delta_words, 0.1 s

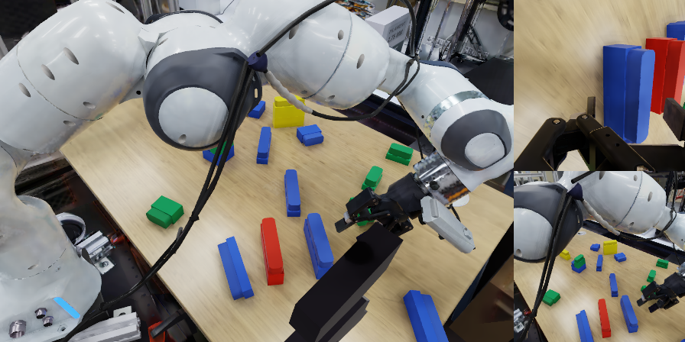R 185 546 411, -68 73 -7, -73 -69 -5, 67. Camera 624, 0 68 74, 100 0 0

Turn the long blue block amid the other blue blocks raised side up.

R right 7 up 9 near 34 ccw 1 tipright 8 open 1
